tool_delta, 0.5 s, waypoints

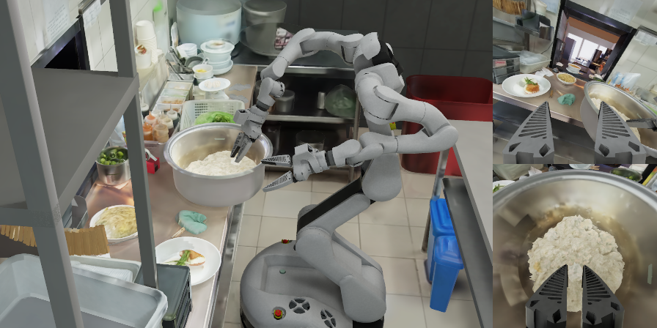R -45 1381 2217, -45 87 -22, -44 0 90, 36. L 67 1252 1881, -93 36 11, -2 -33 94, 119. Base. Camera 1491, 0 54 84, 100 0 0

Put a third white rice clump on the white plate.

R497500503500500501495 L500500500 B500500500
